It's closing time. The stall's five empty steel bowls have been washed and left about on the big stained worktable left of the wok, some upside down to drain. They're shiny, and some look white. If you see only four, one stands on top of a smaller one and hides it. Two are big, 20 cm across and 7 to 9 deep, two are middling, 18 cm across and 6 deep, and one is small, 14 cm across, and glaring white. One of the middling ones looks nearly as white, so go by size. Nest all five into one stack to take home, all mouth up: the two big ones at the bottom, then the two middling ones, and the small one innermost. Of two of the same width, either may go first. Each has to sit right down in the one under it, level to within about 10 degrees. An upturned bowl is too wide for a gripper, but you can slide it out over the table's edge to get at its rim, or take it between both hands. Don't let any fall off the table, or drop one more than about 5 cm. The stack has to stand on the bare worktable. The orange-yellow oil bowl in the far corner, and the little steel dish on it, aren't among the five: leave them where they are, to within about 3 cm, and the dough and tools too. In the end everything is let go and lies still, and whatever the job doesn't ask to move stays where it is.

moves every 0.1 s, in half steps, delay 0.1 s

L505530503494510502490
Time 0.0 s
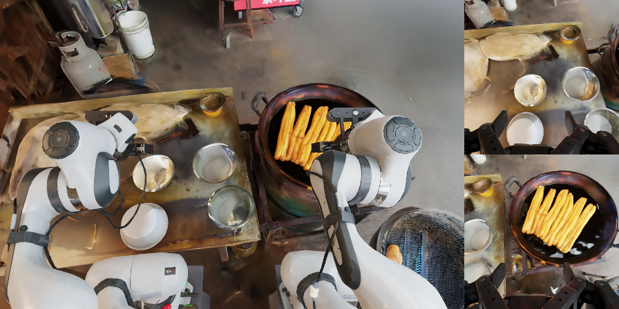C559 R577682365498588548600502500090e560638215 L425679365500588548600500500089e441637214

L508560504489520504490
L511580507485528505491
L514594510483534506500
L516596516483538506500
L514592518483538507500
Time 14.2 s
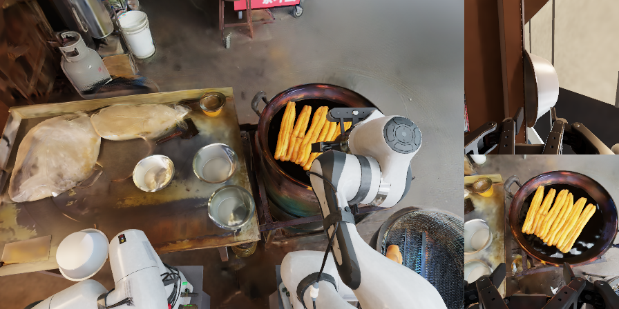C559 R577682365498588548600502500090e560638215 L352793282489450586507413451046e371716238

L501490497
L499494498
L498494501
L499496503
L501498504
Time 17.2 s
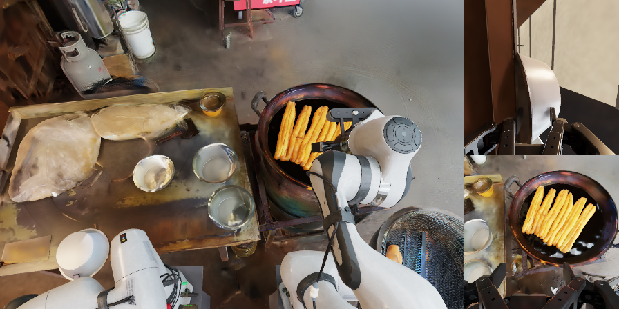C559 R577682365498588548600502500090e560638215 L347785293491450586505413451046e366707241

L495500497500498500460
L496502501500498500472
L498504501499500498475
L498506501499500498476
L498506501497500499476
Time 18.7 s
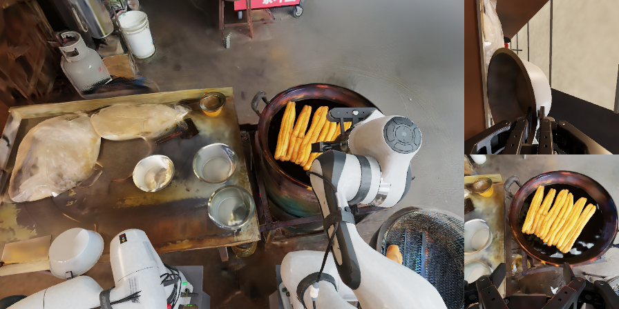C559 R577682365498588548600502500090e560638215 L344770292487450586507413450013e365692241

L526350569478510509489
L532368586471510514492
L533394596467510515494
L532406599469508516495
L529416598472508517495
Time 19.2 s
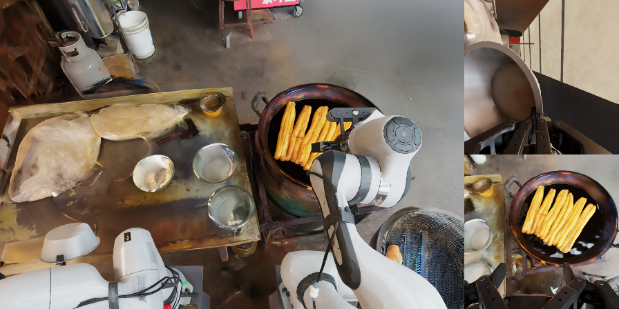C559 R577682365498588548600502500090e560638215 L345751302493462592507408463005e366663250

L524434568482506514495
L521442567482506516495
L518448570480506517495
L516450583476506518495
L516452568484506516495
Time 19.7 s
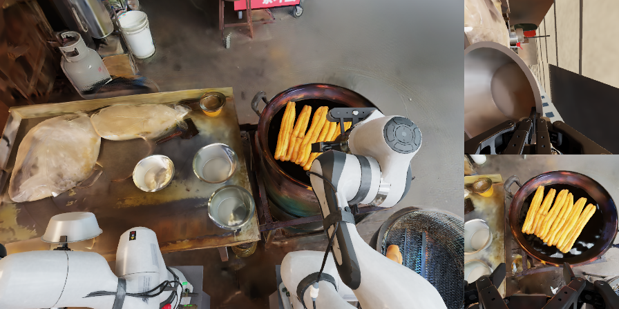C559 R577682365498588548600502500090e560638215 L349743318498481598513403482005e375642263

L516448577482508516495
L516450581480510517495
L512452591476510518495
L511454574483510514495
L511452580483510514495
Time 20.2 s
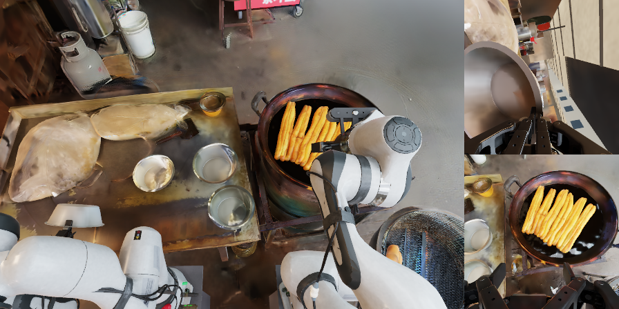C559 R577682365498588548600502500090e560638215 L351741332502498600520402498005e386629272

L510456585482510514495
L510460596478510516495
L509460579485510511495
L510456585483510512495
L510458589482510514495
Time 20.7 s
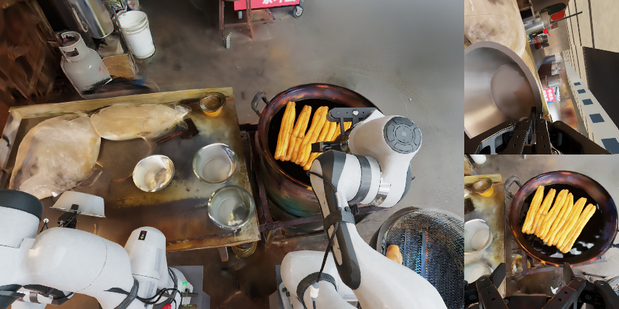C559 R577682365498588548600502500090e560638215 L353740344505514599526404512005e397621278

L509460600478512516495
L508456584485512513495
L508454590485512513495
L507456592484512516495
L506460605478512517495
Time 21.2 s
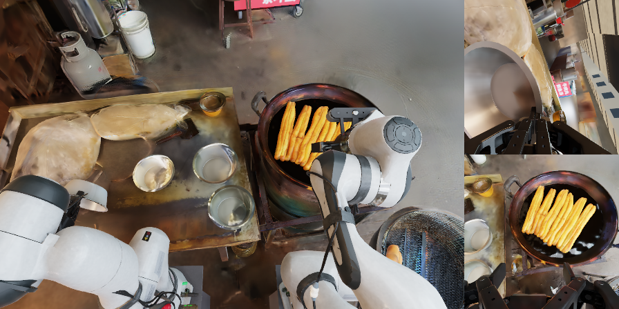C559 R577682365498588548600502500090e560638215 L355740357508530595532409526005e409615283

L506458591485512513495
L505452599485512513495
L500452605485512513495
L497454616482512516495
L498454604488512514495
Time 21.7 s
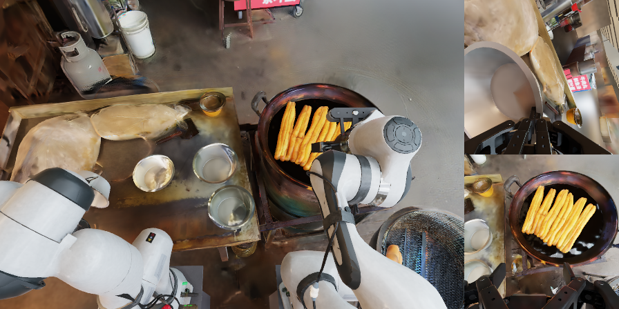C559 R577682365498588548600502500090e560637215 L357740370508548587539418542005e418613286

L500454611487512513495
L501456615485514513495
L502458625482514514495
L505458608489516512495
L515462611487516511495
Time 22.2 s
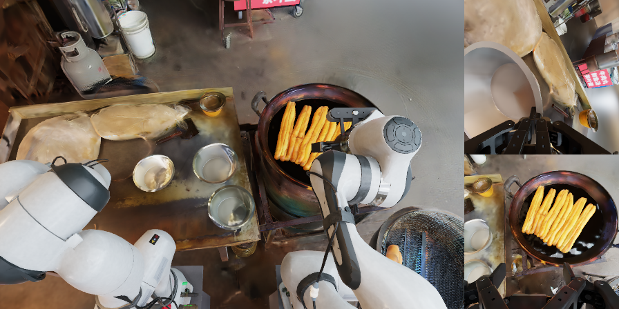C559 R577682365498588548600502500090e560637215 L358738384506562578545428553005e422612290

L519468612484518509495
L523472617480518511495
L535474629480518511495
L545478633482518510495
L547482628483518507495
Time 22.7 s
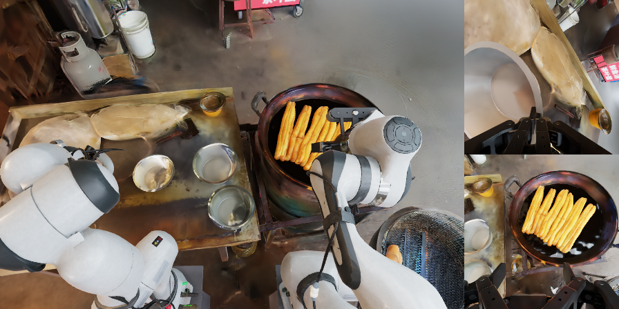C559 R577682365498588548600502500090e560637215 L362735397504573568552440561005e425613293

L556484621485516507495
L560486615487516506495
L565486611487516506495
L576486606489514504495
L583486601490514503495
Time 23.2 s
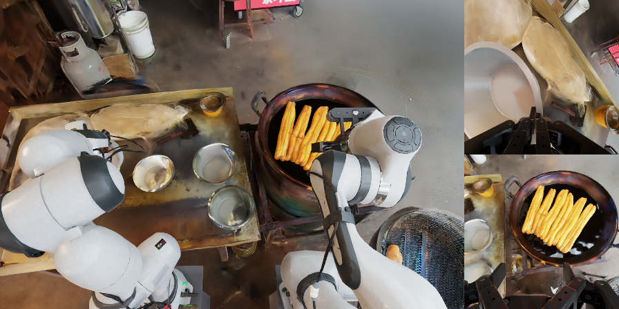C559 R577682365498588548600502500090e560637215 L372734409502581559556450566005e425614298

L588486598492514502495
L570488580494512502495
L571490578494512502495
L573490577492512502495
L585492582492512502495
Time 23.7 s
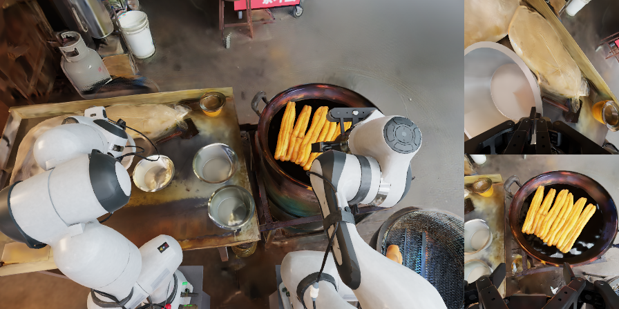C559 R577682365498588548600502500090e560637215 L386733419501585553559456568005e427614300

L570492574494510502495
L573494571492512502495
L576498566489512504495
L585498567487512504495
L565500559488510502495
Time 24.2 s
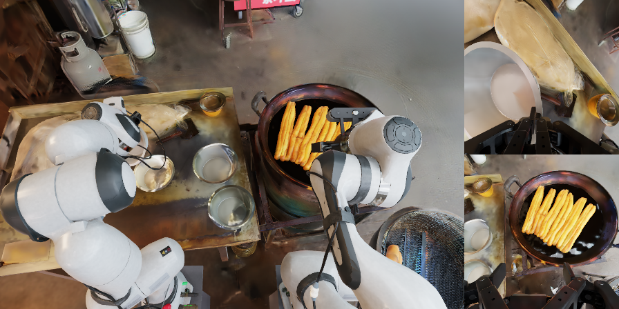C559 R577682365498588548600502500090e560637215 L400732427500587550561461569005e429614302

L570504549486510502495
L574508539480512504495
L581510535477512505495
L591510529475512506495
L591510523473512509495
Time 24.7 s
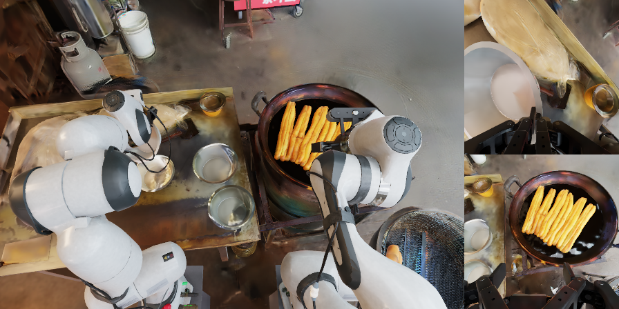C559 R577682365498588548600502500090e560637215 L415732431500590544564466570005e432615305

L587514516472510511495
L582516505471510514495
L579518498469510514495
L575520493468510517495
L548514499475508514495
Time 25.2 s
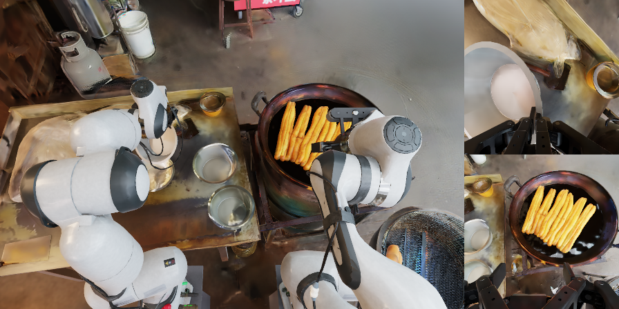C559 R577682365498588548600502500090e560637215 L434734429498595531567478571005e435615306

L547514497475508514495
L550516492473508515495
L560520485468510519495
L550514492474508517495
L556514492474510517495
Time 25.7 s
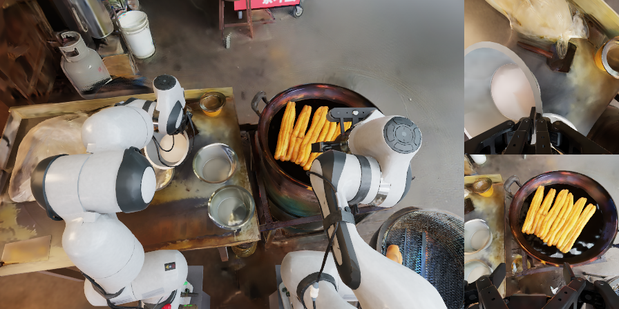C559 R577682365498588548600502500090e560637215 L447738423495598518570491571005e438616308

L556514490472508517495
L562516484471510520495e529526552
L549512495475508519495e526524548
L551512494475508519495
L550512492473508521495
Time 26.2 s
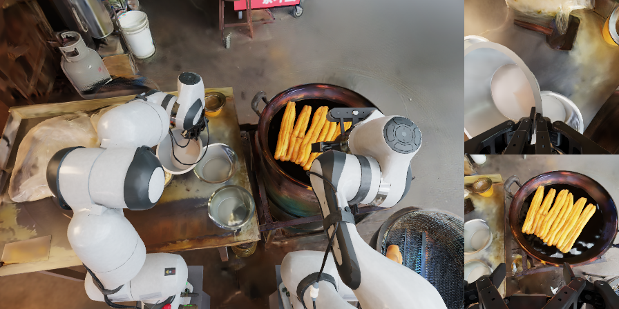C559 R577682365498588548600502500090e560637215 L462741417491600505573503568005e442618312

L551514490471508522495
L541510495475508521495
L536510501479508519495
L528508503481506519495
L520506504483506518495
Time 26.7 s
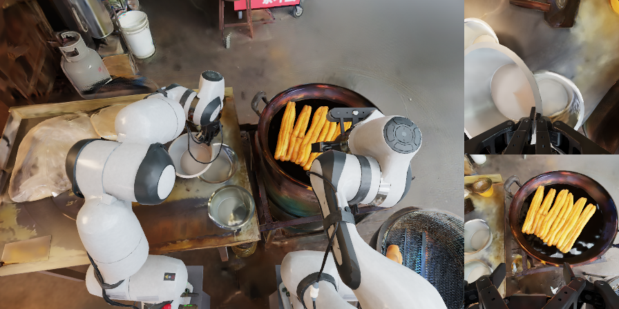C559 R577682365498588548600502500090e560637215 L474743412487599493574514565005e446621317

L516502505483506518495
L511500507487506517495
L506498511487506517495
L500498513488506516495
L497496511490506516495
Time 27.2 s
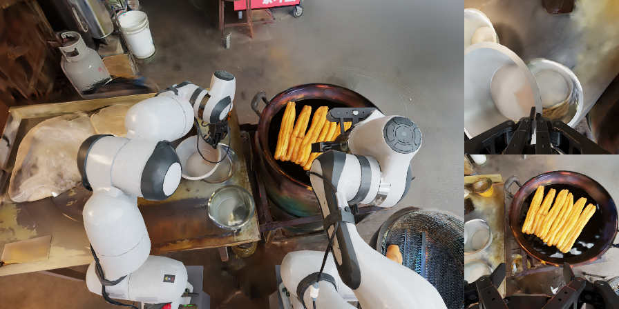C559 R577682365498588548600502500090e560637215 L481745409484598486575521562005e449624321

L497498511490504516495
L497496511490504516495
L495496512490504516495
L490494516492504515495
L485494518494504514495
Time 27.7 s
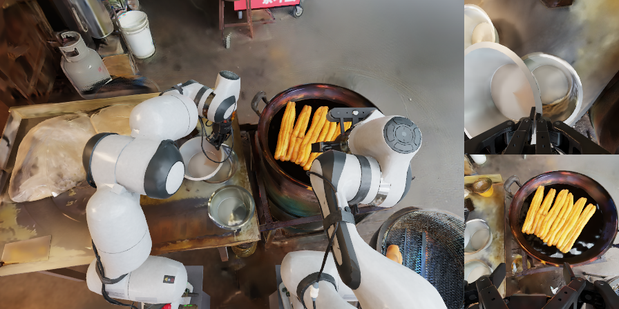C559 R577682365498588548600502500090e560637215 L484746408483597483575524561005e450625323

L483494518494504514495
L480492517494504514495
L485492518495504512495
L492490515498502507495
L495490512
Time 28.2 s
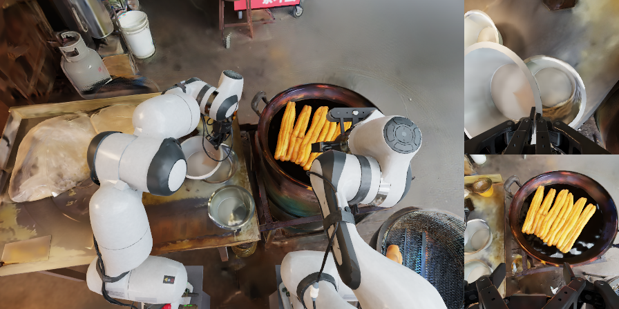C559 R577682365498588548600502500090e560637215 L482747408478596481575529560005e450627325

L498488507
L498490501
L499494498
L499498496
L498498494
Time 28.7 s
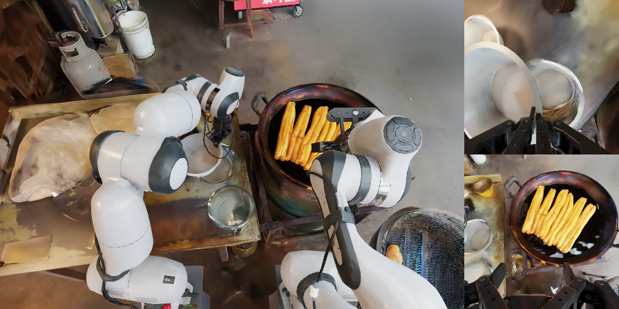C559 R577682365498588548600502500090e560637215 L482745410477595481575530559005e451628326

L498498494
L498498494
L498498494
L498498494
L496498495
L496498495
L496498495
L497498497
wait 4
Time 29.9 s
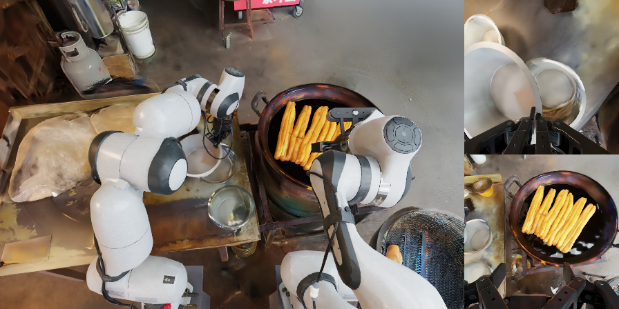C559 R577682365498588548600502500090e560637215 L482745409476595481575531559005e451628326

L501502504
L501502504
L527516512
L553528521501500502495
L577540530
L572540529
L573556537
L570566541
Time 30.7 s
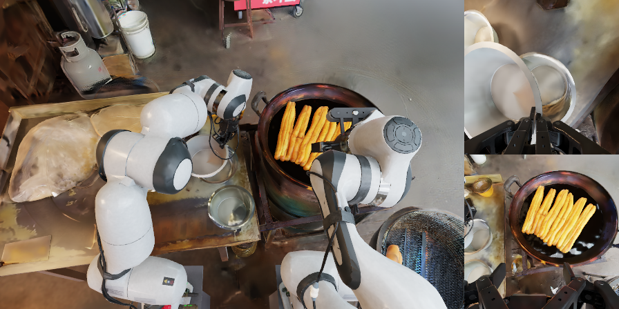C559 R577682365498588548600502500090e560637215 L489748410476595482575530559005e454630328

L563568541
L551584536
L536598528
L523586524
L513576521
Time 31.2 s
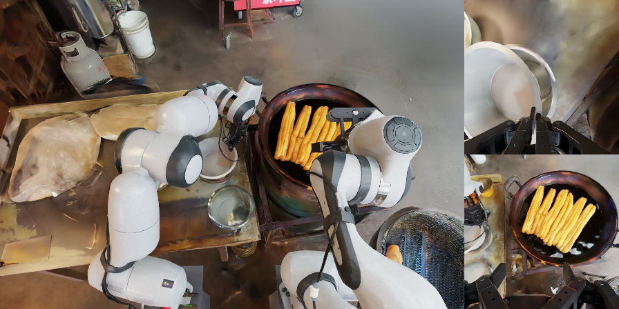C559 R577682365498588548600502500090e560637215 L497759413476595481575531559005e458638335

L509562520
L509540520
L508526518
L507516517
L507514517
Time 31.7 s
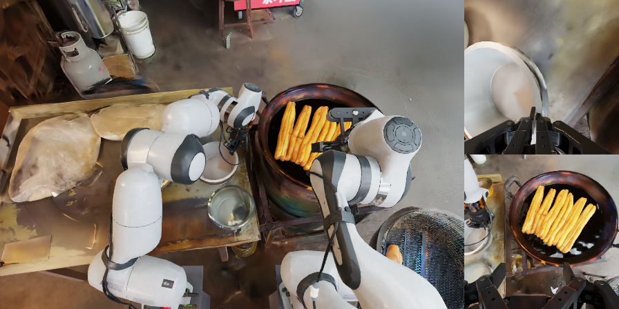C559 R577682365498588548600502500090e560637215 L498767414476595481575531559005e459643338

L507514517
L506514513
L505512509499500504529
L501508504499500503529
L498504501499500503529
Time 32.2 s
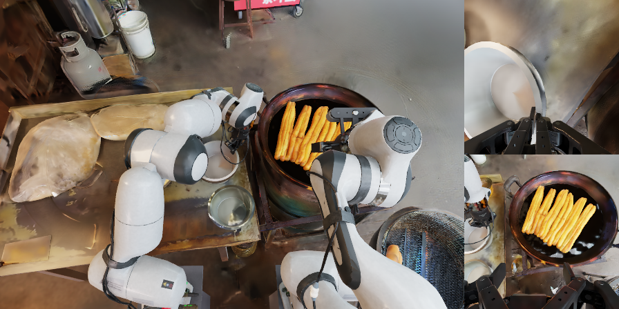C559 R577682365498588548600502500090e560637215 L499768416475595482575531559011e460645340

L497506497498500501516
L496506495
L496500495
L499494496
L499492498
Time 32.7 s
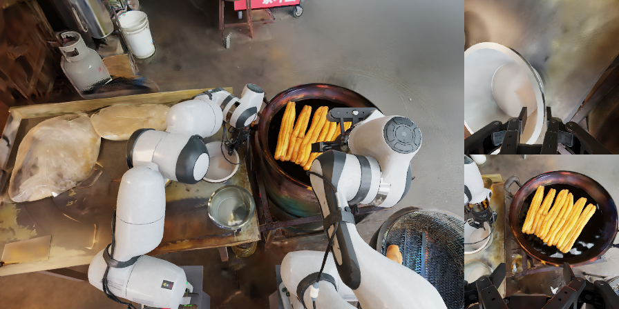C559 R577682365498588548600502500090e560637215 L499770416475595481574532559034e461646340

L499492498
L499492496
L499494496
L499494496
L499456504
L499418511
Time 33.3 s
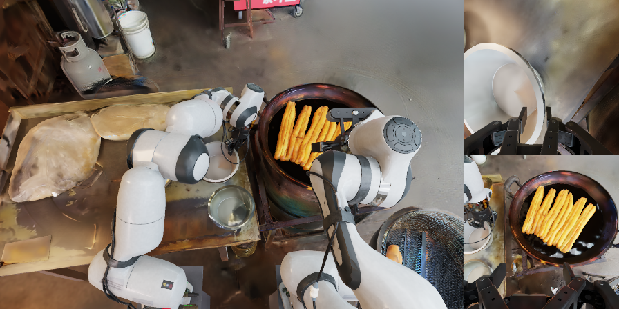C559 R577682365498588548600502500090e560637215 L499769416474595481574532559034e460646340

L478404517500498500500
L456406519498498501500
L431438514496496499508
L411472510495498497508
L402496508494498496508
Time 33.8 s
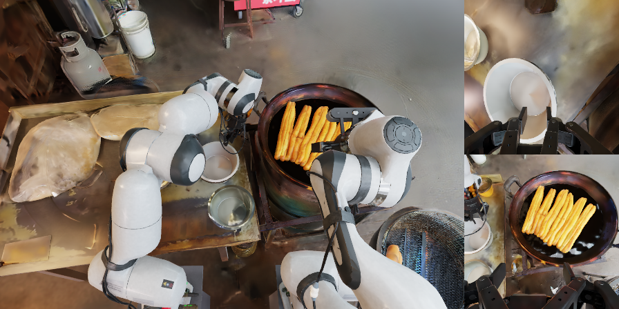C559 R577682365498588548600502500090e560637215 L492754420472594481571534561037e458641337

L426508499494500496500
L427510494494500496500
L428510492494500496500
L418508493497500497500
L431506493
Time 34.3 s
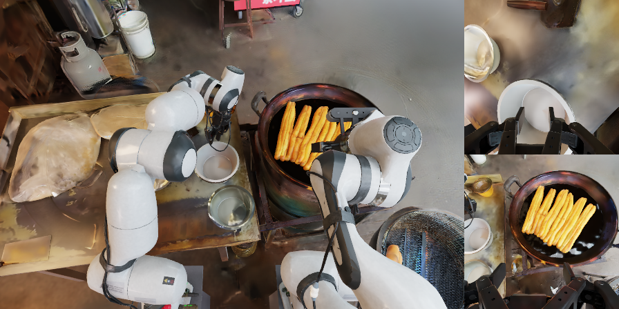C559 R577682365498588548600502500090e560637215 L477754422471593477569536562042e453640338

L424508493499500496500
L422512492499500496500
L413518492499500496500
L431516493
L428520492501500496500
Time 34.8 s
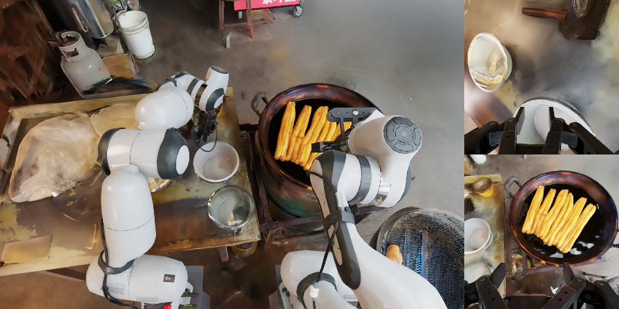C559 R577682365498588548600502500090e560637215 L461756422471592474566539564042e448639338

L425524488
L415526485501500497500
L431522487e486486488
L427526483501502497500
L427528482501502497500
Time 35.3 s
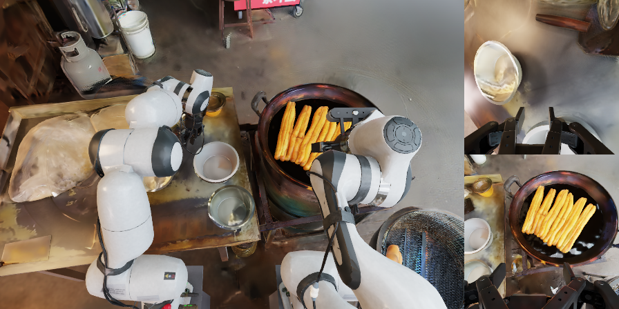C559 R577682365498588548600502500090e560637215 L447759420471591472564541565042e444638338

L426532478499500498500
L437528480
L441528481
L449526485501502496500
L455526485
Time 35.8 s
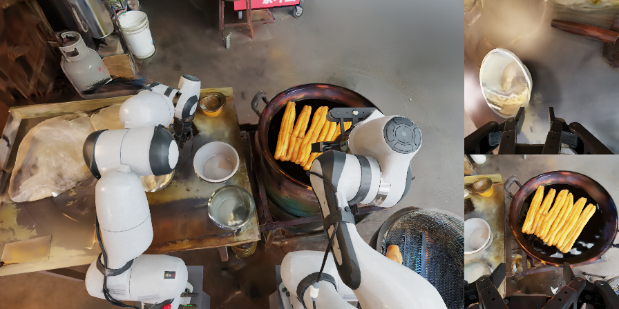C559 R577682365498588548600502500090e560637215 L435764417471590469562543566042e441638338

L460522488
L465522490
L472520492503504497500
L477518493
L477516495
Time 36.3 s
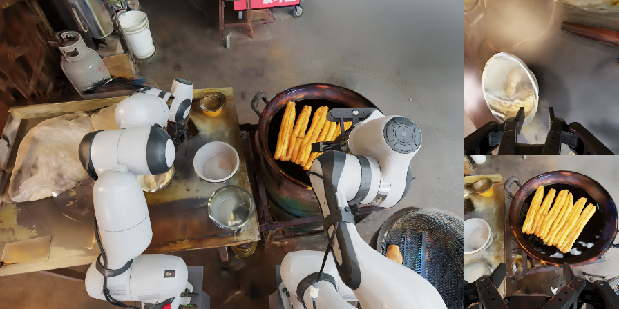C559 R577682365498588548600502500090e560637215 L429766416471590468561543567042e439638338

L479516494
L477518495
L482516495503504497500
L486514496503504497500
L491512499503504497500
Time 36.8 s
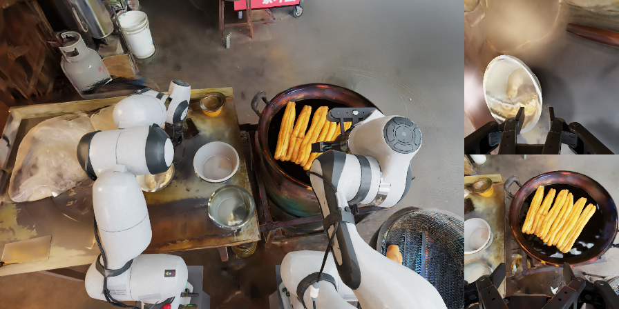C559 R577682365498588548600502500090e560637215 L425767414471590468560544567042e438638338

L494510500503504495500
L494510500503506495500
L494510500503506495500
L496510499503504497500
L497506497
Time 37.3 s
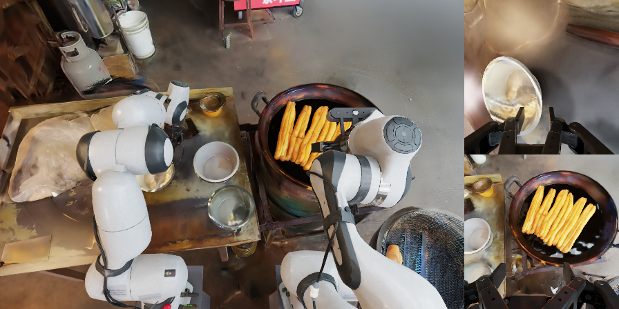C559 R577682365498588548600502500090e560637215 L425768415471590468561543567042e438638338

hold
L499496498
L500494500
L500494500
L500496500
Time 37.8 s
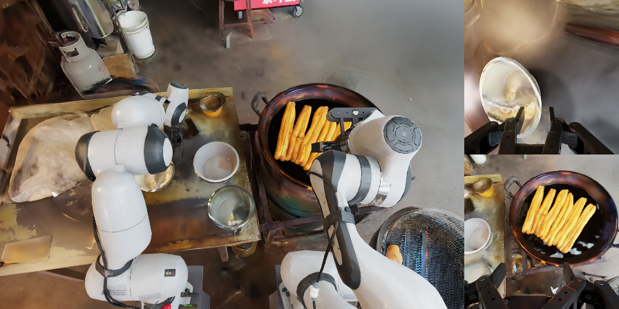C559 R577682365498588548600502500090e560637215 L424769414472591469562542566042e438638338

hold
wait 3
L497522490
L492544482
L486558477
L484566478
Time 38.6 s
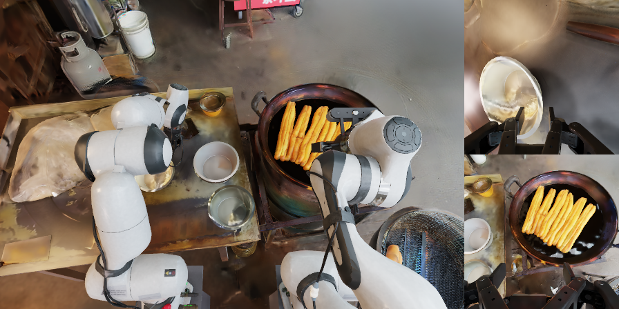C559 R577682365498588548600502500090e560637215 L424771413471591470563542566042e438637337

L485558486
L487550494
L494534502
L497522505
L499516509
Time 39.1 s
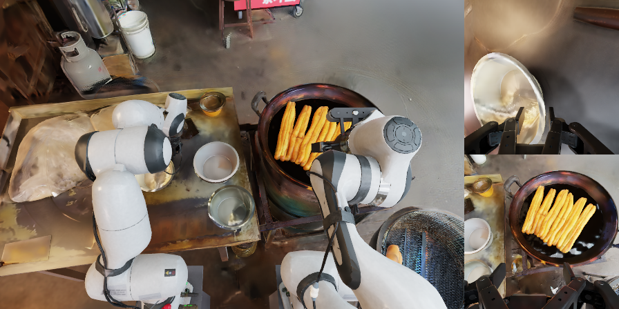C559 R577682365498588548600502500090e560637215 L422778409472591469563542565042e437639338

L499512509
L499512509
L499512509
L499512509501496502460
L498512507500496500460
L501508508500498500460
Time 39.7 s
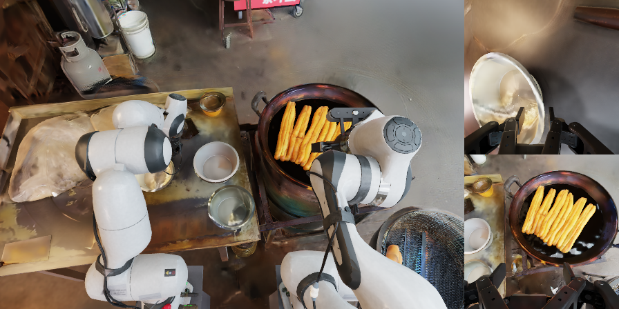C559 R577682365498588548600502500090e560637215 L421779409471591469563542566033e437639339

L501504508500498500476
L502500506500500500492
L503498503500500500495
L502498499498500501495
L502498499498500501495
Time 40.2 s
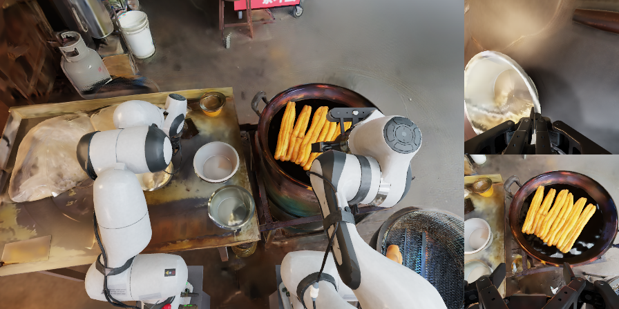C559 R577682365498588548600502500090e560637215 L421780410472591470562542567005e437640340

hold
L503498497
L503498497
L503498495
L513454496498494501495
L523408499500488500495
L549372503500472500495
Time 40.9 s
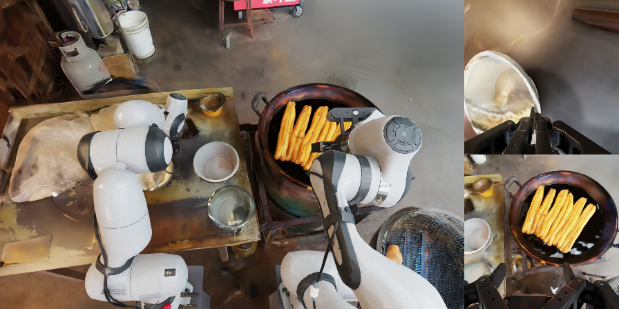C559 R577682365498588548600502500090e560637215 L422779410471591469561542567005e437640339

L572344502503460497495
L594344499503452495495
L607356499504448494495
L607388499503450495495
L605418500503454495495
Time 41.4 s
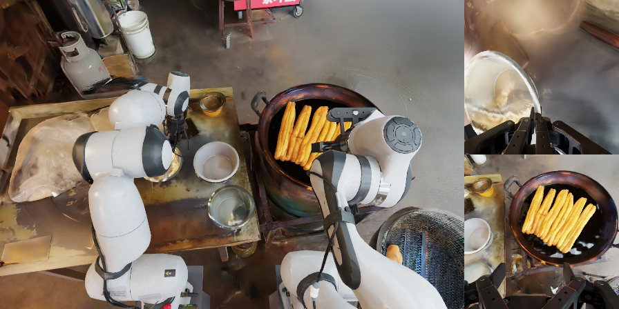C559 R577682365498588548600502500090e560637215 L434755413478591464542542580005e439634334

L594442499500462494495
L595460503500462494495
L601468505500462494495
L599476508502462493495
L603488513502464493495
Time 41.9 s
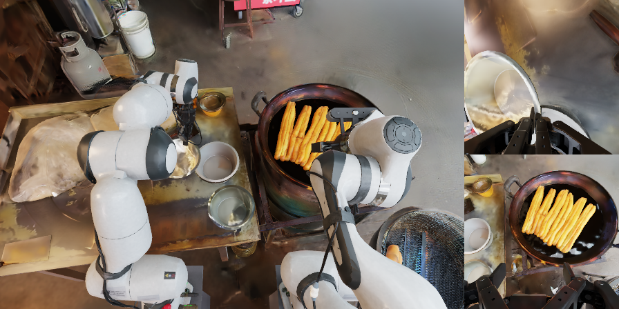C559 R577682365498588548600502500090e560637215 L450746414487591461521540589005e443633333

L607500514500464494495
L605506514500466494495
L586506512498474492495
L575506512498476492495
L566502510499478492495
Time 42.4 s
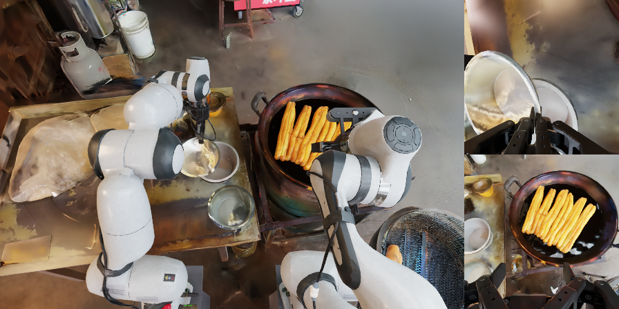C559 R577682365498588548600502500090e560637215 L466747416495592461504539592005e446636335

L562500510500480494495
L557498509500482494495
L553498508500484494495
L549498507499486492495
L544498507501488491495
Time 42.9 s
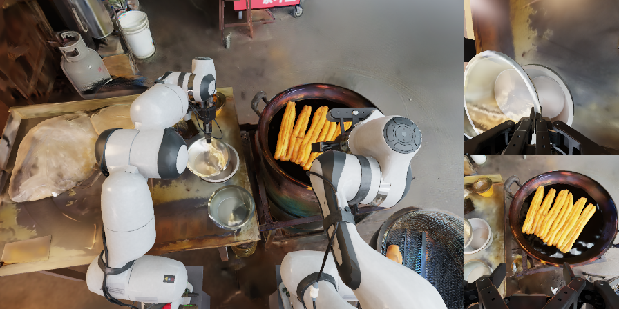C559 R577682365498588548600502500090e560637215 L474749417498592461494539592005e448638337

L540498508501490491495
L540496508502490493495
L541496510502490493495
L537496509502490493495
L532496509502492493495
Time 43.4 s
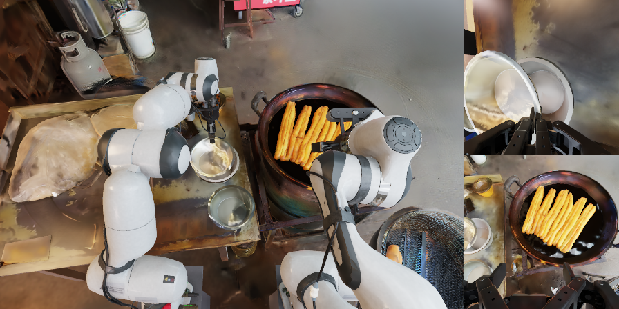C559 R577682365498588548600502500090e560637215 L477749417500592460490539591005e449639338

L525496507501494491495
L523496507501496491495
L523494505501496491495
L521494506501496491495
L516494505502498493495
